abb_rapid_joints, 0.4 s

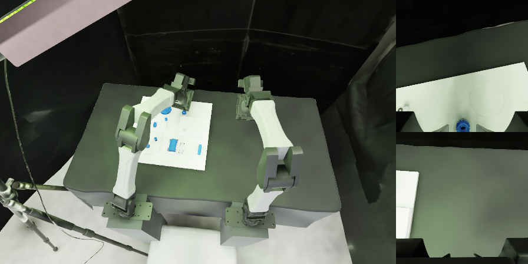R joints 7 95 85 -49 3 5, 378 -212 151, 50 0 -86, 0 -100 0, 32. L joints -21 127 103 -31 -3 -5, 497 65 45, 55 -16 -82, -27 -96 0, 38. Camera -170 -43 932, 52 3 -86, 6 -100 1
T_ROB_R: MoveAbsJ [6.5,95.5,84.7,-49.4,3.2,5.5], vmax, fine, tool0;
T_ROB_R: g_MoveTo 32.2;
T_ROB_L: MoveAbsJ [-20.9,127.3,103.0,-31.0,-2.8,-4.6], vmax, fine, tool0;
T_ROB_L: g_MoveTo 38.3;

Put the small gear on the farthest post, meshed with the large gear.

T_ROB_R: g_MoveTo 31.9;
T_ROB_L: MoveAbsJ [-20.9,127.8,101.7,-30.2,-2.6,-4.2], vmax, fine, tool0;
T_ROB_L: g_MoveTo 38.2;
